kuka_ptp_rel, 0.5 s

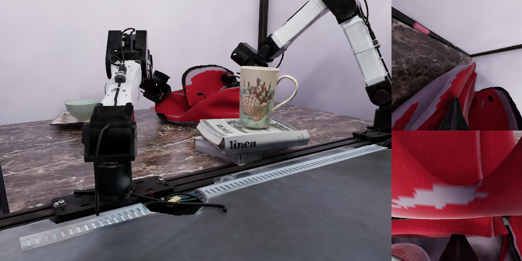R joints 29 116 75 -15 8 12, 454 -203 34, 54 12 -83, 21 -98 -1, 0. L joints -28 158 137 -5 31 -57, 592 -4 83, 45 -81 -38, -11 -47 87, 0. Camera -552 563 269, 83 -49 -25, -51 -86 -1

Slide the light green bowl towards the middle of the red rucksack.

R: PTP_REL {A1 0.12, A2 -0.22, A3 0.93, A4 -1.10, A5 0.07, A6 0.10}
L: PTP_REL {A1 0.42, A2 1.03, A3 -0.53, A4 -0.99, A5 3.91, A6 0.97}
